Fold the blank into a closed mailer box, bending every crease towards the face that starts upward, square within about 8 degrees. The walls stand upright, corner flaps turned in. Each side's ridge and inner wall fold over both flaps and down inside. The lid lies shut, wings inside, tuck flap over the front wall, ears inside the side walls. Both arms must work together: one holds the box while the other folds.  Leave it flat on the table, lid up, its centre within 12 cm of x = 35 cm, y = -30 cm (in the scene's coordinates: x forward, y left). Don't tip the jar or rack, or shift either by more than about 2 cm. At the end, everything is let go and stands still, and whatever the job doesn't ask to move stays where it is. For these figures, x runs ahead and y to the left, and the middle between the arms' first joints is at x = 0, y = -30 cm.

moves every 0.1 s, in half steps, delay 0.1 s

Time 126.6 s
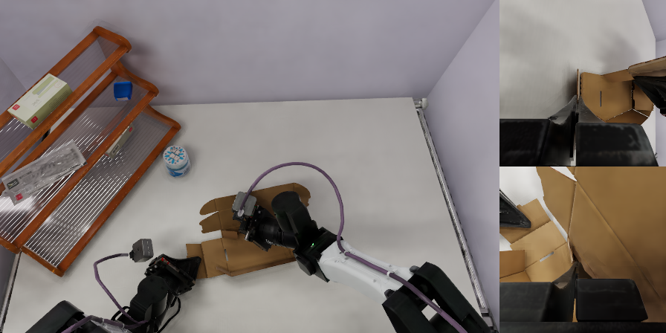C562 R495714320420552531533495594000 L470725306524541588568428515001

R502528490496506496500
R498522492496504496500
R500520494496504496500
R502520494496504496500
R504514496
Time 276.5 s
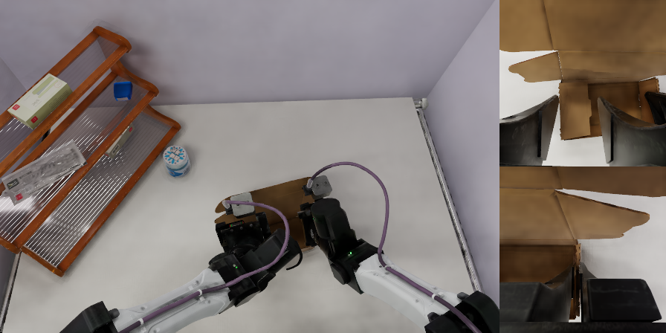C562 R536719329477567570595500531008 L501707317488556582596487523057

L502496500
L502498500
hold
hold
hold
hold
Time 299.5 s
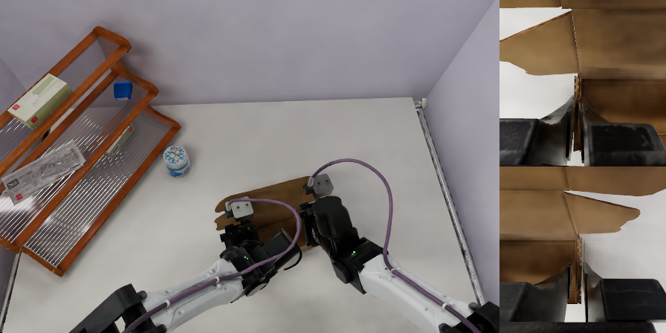C562 R536716327476569569595501531017 L495720315475564573595503530008

R498508508504502500492 L498508496
R498504508504500500492 L498508496
R500502506504500500492 L498508498
R498504504 L500508498
R498508504 L498508496
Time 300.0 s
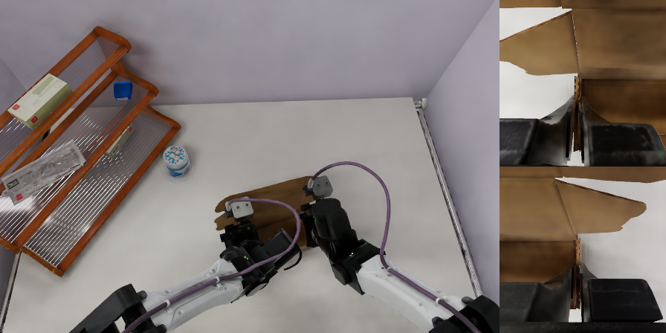C562 R537718328477568570595501531009 L495720315475564573595503530008

R498510502 L500508496
R498512502500500500492 L500508496
R498514502500500500492 L500508496
R498514500500500500492 L500508496
R498514500 L500508496
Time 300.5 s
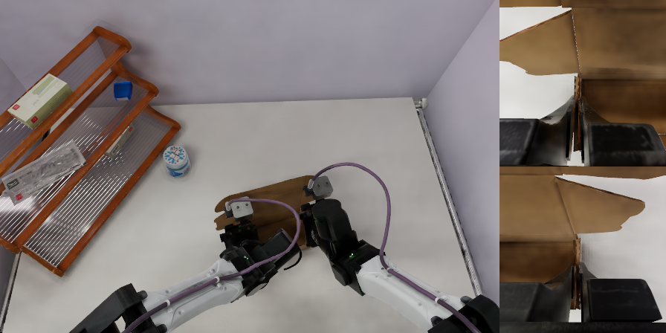C562 R537718328476567571595501531008 L495720315475564573595503531008

R498514498 L500508494
R498514498 L500508494
R498514498 L500508494
R498514498 L500508494
R498514498 L500508494
R498514498 L500508494
R498514498 L500508494
R498514498 L500508494
R498510498496500500514 L500508494
R498504498 L500508494
R498502498496500500513 L500508494
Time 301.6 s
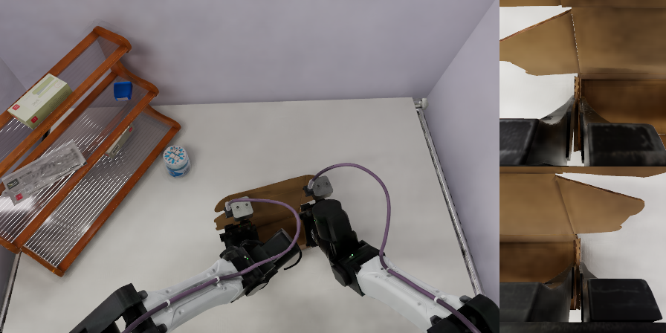C562 R537719329476566571595500531014 L495720316475564573595503531008

R498496498 L500508494
R498494498 L500508494
R498494498 L500508494
R500472492502500500500 L500508494
R503452484506500502500 L500508494
R507430476510502504500 L500508494
R507414474514502505500 L500508494
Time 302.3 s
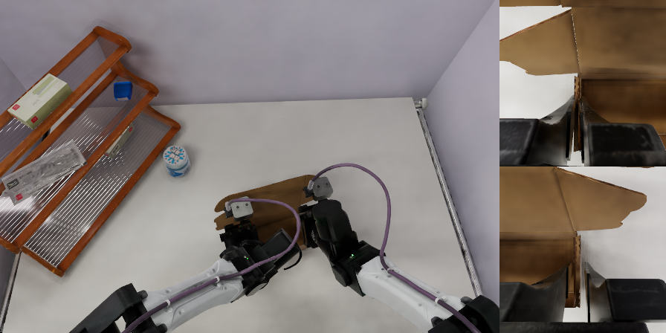C562 R537717328476566571595501532021 L495720316475564573595503531008

R513436483512486505506 L500508494
R520464491506472502506 L500508494
R528490497502460500506 L500508494
R530492503502452498500 L500508494
R516484501506444500500 L500508494
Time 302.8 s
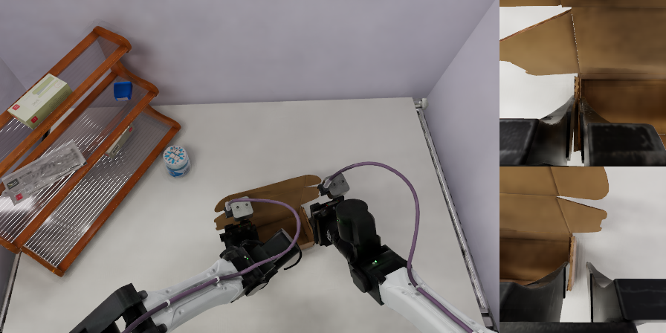C562 R541708327469560574593502537027 L495720316475564573595503531008

R506476500510438502500 L500508494
R502474500510434504500 L500508494
R500470504510434504500 L500508494
R500468508510434506500 L500508494
R497464512512434507500 L500508494
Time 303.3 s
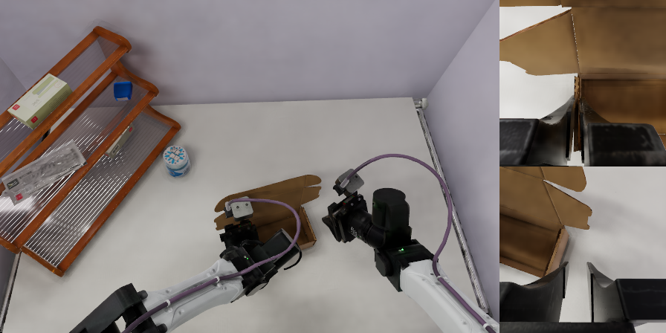C562 R549707329448558562578503562028 L495720316475564573595503531008

R500462508514434509506 L500508494
R500464504512432509506 L500508494
R502466502510434508506 L500508494
R502466500510434508500 L500508494
R488472503503438512500 L500508494
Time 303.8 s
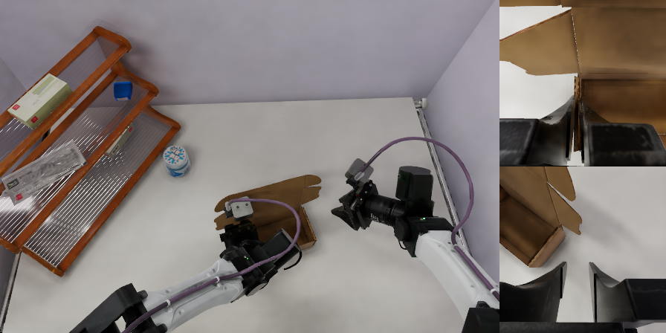C562 R553704334429554546554500584035 L495720316475564573595503531008

R472476505495442516500 L500508494
R460480506489448518500 L500508494
R458482500485456517500 L500508494
R460478492485462515500 L500508494
R465476482487472513500 L500508494
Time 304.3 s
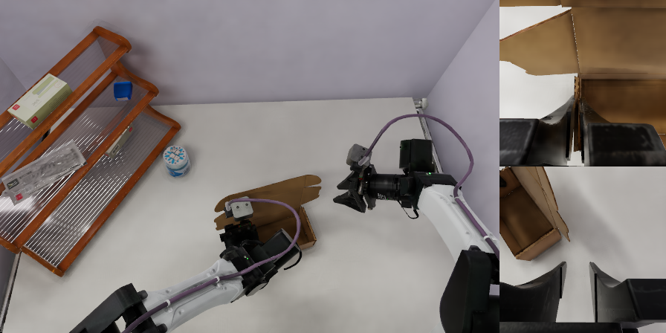C562 R553704341418552525531503595035 L495720316475564573595503531008

R465472482489476514500 L500508494
R467474482489478514500 L500508494
R466472492489478516500 L500508494
R468474497489478516500 L500508494
R466476492487478515500 L500508494
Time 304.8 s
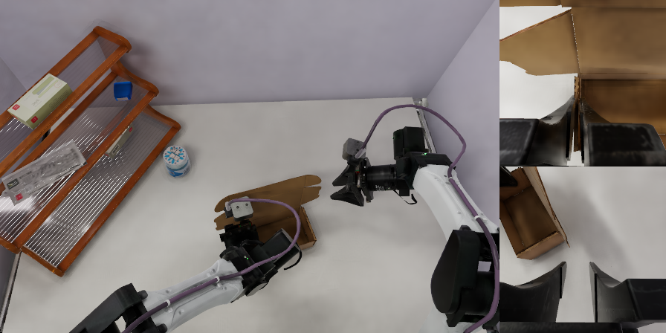C562 R551704343415551515521506598035 L495720316475564573595503531008

R469474487489482514500 L500508494
R471472481489486514500 L500508494
R475470477491490514500 L500508494
R477468483493494512500 L500508494
R477470487493494512500 L500508494
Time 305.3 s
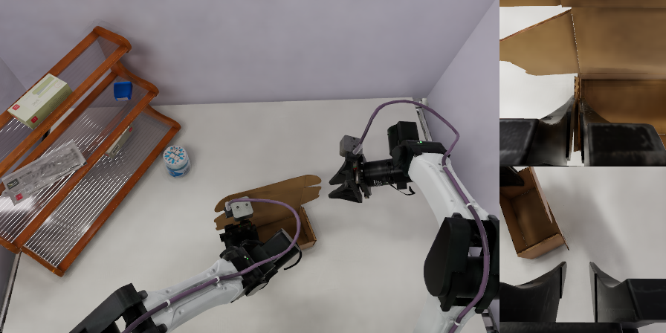C562 R550704344414550507513510599035 L495720316475564573595503531008

R479472487495496512500 L500508494
R480474489496496510500 L500508494
R487484487494498508500 L500508494
R492490492496498504500 L500508494
R498494496 L500508494
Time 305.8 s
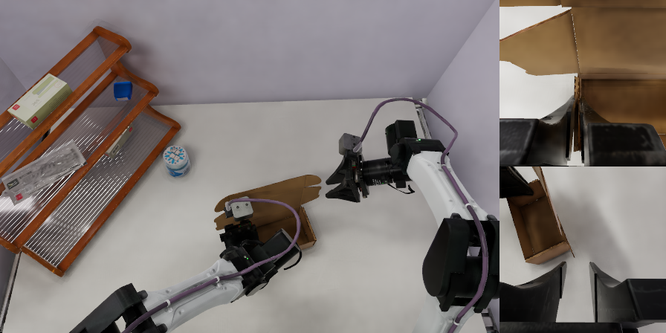C562 R547701342411546504511512599035 L495720316475564573595503531008

L500508494
L500508494
R502504502 L500508494
R502504502 L500508494
R502504502 L500508494
R502504502 L500508494
R502504502 L500508494
R502502502 L500508494
R502504502 L500508494
L500508494
L500508494
L500508494
L500508494
L500508494
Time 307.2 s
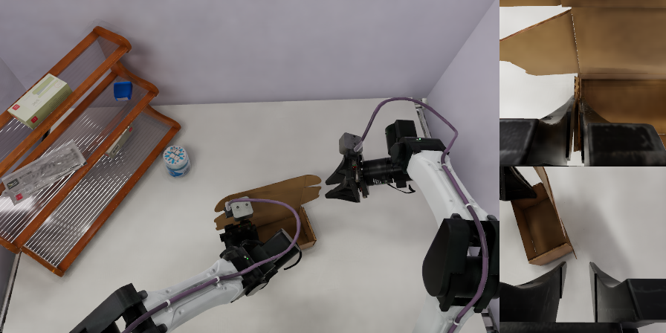C562 R547700342411545504510513599035 L495720316475564573595503531008

L500508494
L500508494
L500508494
R480506493500496492500 L500508494
R459510486501492486500 L500508494
R441514479501486480500 L500508494
R433514473499486478500 L500508494
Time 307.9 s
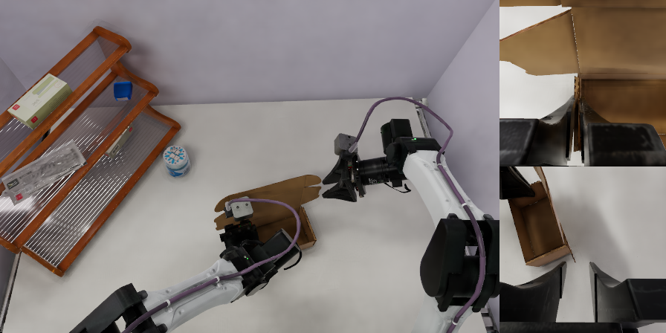C562 R544701342412547502507510599035 L495720316475564573595503531008

R459508470497488482476 L500508494
R489500473497492488476 L500508494
R509496480496498492478 L500508494
R515492485498500496493 L500508494
R512490491 L500508494
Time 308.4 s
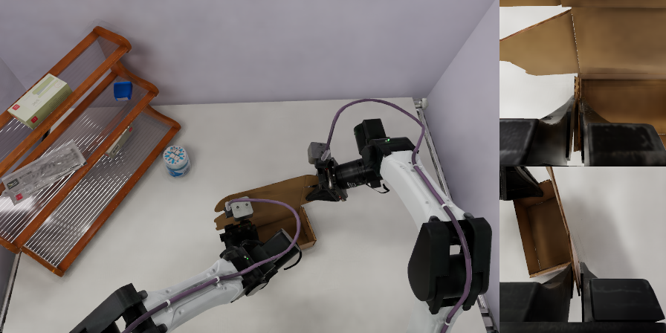C562 R535704338416554493499511599007 L495720316475564573595503531008

R512490493 L500508494
R512490493 L500508494
R512490493 L500508494
R510490492 L500508494
R506490490500516496500 L500508494
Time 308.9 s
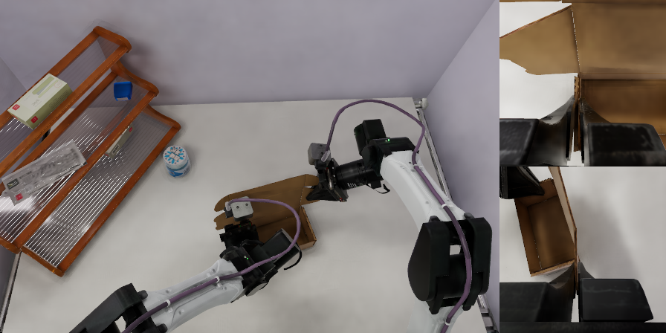C562 R536704338416554493499511599003 L495720316475564573595503531008

R505488488500532496500 L500508494
R500486490502544496500 L500508494
R498484506504552496500 L500508494
R491488516504556496500 L500508494
R487492517502558496500 L498508492
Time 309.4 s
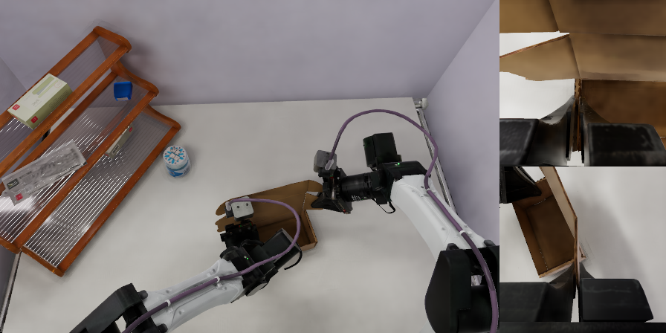C562 R538703333418557509517510598003 L495720316475564573595502531008

R487492519502560498500 L496508492
R487492519502560498500 L496508494
R487492519502560500500 L496508494
R487492519504560500500 L496508492
R487492519504562500500 L496508492
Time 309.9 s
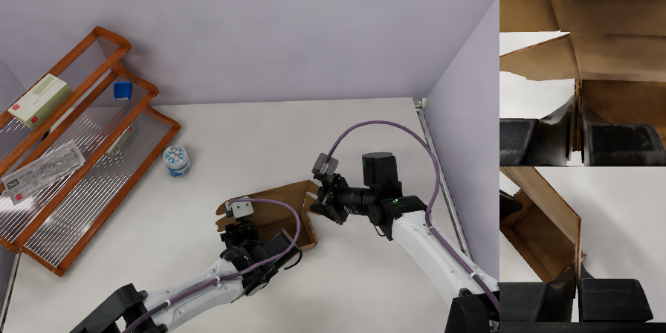C562 R537703331428561534548508587003 L495720316475564573595502530008

R485490519506562500500 L496508494
R485488519506562500500 L496508492
R485488519508562500500 L496508492
R485488519508562502500 L496508492
R487490519510562502500 L496508492
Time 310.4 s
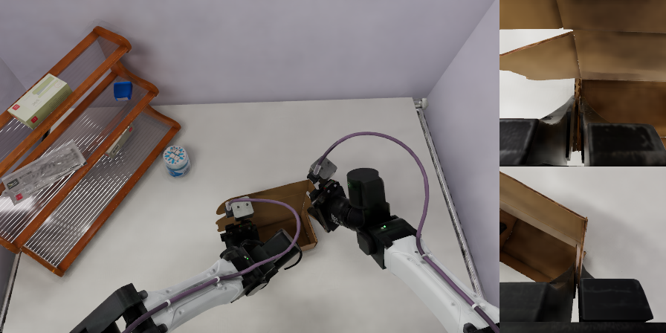C562 R536704331447565554574504567003 L495720316475564573595502530008

R487488519510562504500 L496508492
R487488517512562505500 L496508492
R485486517512562505500 L496508492
R485486517512562505500 L496508492
R485486517512562505500 L496508492
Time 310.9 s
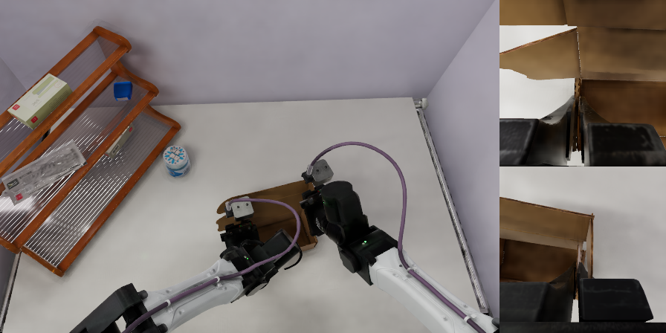C562 R535704330468566568590499543003 L495720316475564573595502531008

R487486519512564503500 L496508492
R489488522510550504500 L496508492
R491488522508534504500 L496508492
R493488522508520506500 L496508492
R491486522510514506500 L496508492
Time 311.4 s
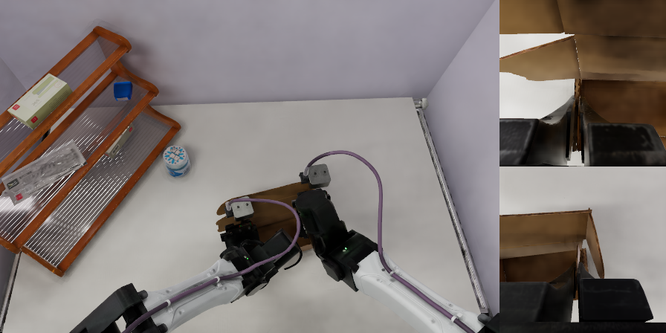C562 R534704330489565575598496518003 L495720316475564573595502531008

R487484523510512506500 L496508492
R485484523510510506500 L496508492
R485484523510508504500 L496508492
R487486517508504504500 L496508492
R491488514508502504500 L496508492
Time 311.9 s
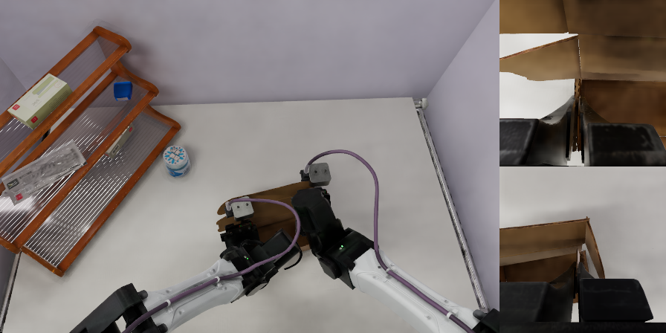C562 R533704331493564577599496512003 L495720316475564573595502531008

R494492508506500504500 L496508492
R496494506 L496508492
R496498502 L496508492
L496508492
L496508492
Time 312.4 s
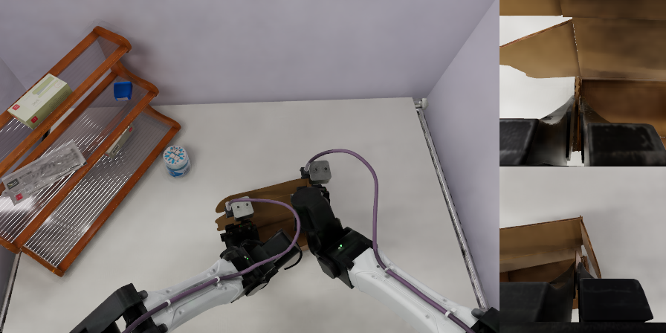C562 R533702333493561579599498511003 L495720316475564573595502531008

R500504496 L496508492
R500504496 L496508492
R500504496 L496508492
R500504496 L496508492
R500504496 L496506492
R500504496 L496508492
R500504496 L496508492
R500504496 L496508492
R500504496 L496508492
R500504496 L496508492
R500504496 L496508492
R500504496 L496508492
R500504496 L496508492
R502504498 L496508492
R502502498 L496508492
R502502498498500498510 L496508492
R502504498498500498510 L496508492
R502502498498500498507 L496506492
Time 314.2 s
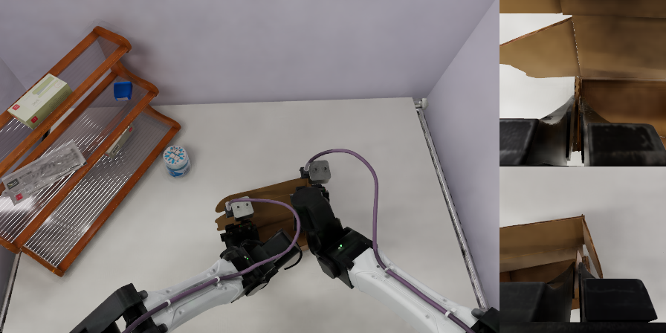C562 R532702333492561579599499512009 L495720316475564573595502531008

R504502498 L496508492
R506502498 L496508492
R506502498 L496508492
R511488480500502498507 L496508492
R516472463500502498507 L496508492
R520456447502486496515 L496508492
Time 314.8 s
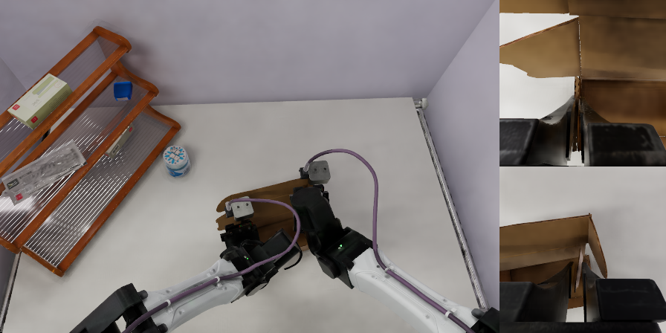C562 R532702332491562578599498512016 L495720316475564573595502531008

R527440439504472496511 L496508492
R522456457502474496507 L496508492
R513480475498482494500 L496508492
R508506490494490494500 L496508492
R508518494492496494500 L496508492
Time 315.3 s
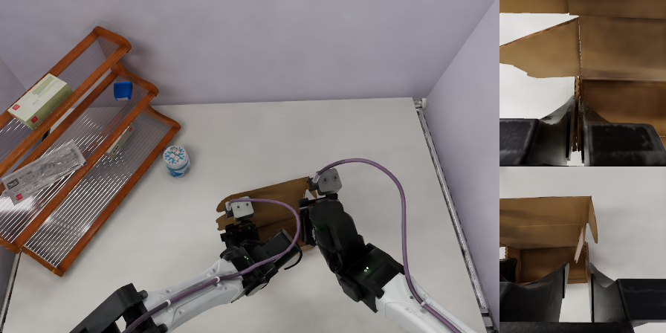C562 R534692324482559579597498524029 L495720316475564573595502531008

R508514498496498496500 L496508492
R508512500 L496508492
R506510502 L496508492
R504508502 L496508492
R500506502 L496508492
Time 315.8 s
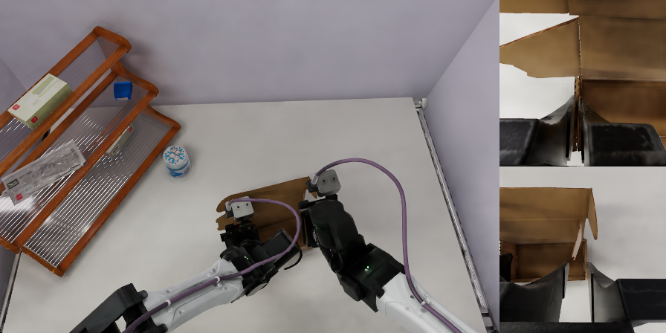C562 R535694323482561577597496526029 L495720316475564573595502531008

L496508492
L496508492
L496508492
L496506492
L496508492
L496508492
L496508492
L496508492
L496508492
R497506512 L496508492
R493514522 L496508492
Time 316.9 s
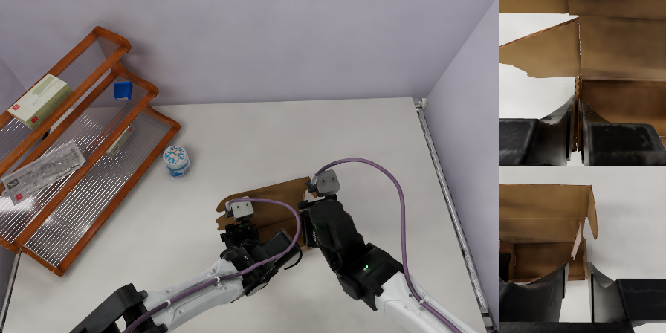C562 R535695323482561577597496526029 L495720316475564573595502531008

R491522528 L496508492
R489522532 L496506492
R495508526502496502500 L496508492
R503496520504494504500 L496506492
R509486514504490504500 L496506492
